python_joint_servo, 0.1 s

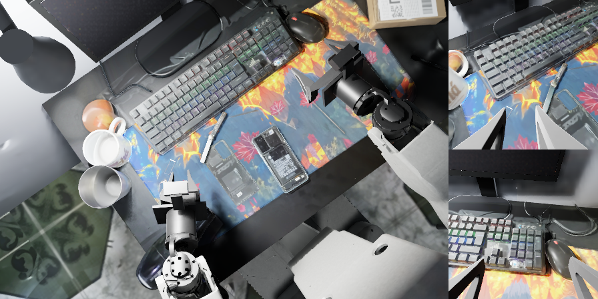R joints 31 -4 -4 125 -3 -27 -1, 445 -260 155, 92 -3 -39, -1 -100 4, 89. L joints -19 23 -12 -121 2 38 22, 447 114 131, 66 -49 -57, -61 -79 -3, 31. Camera 387 44 904, 5 -5 -100, -67 -74 0
right.servo_j([0.542, -0.073, -0.067, 2.180, -0.059, -0.477, -0.010])
right.gripper.move(0.089)
left.servo_j([-0.338, 0.393, -0.207, -2.112, 0.032, 0.666, 0.390])
left.gripper.move(0.031)

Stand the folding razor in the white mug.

left.servo_j([-0.228, 0.459, -0.294, -2.057, 0.013, 0.697, 0.489])
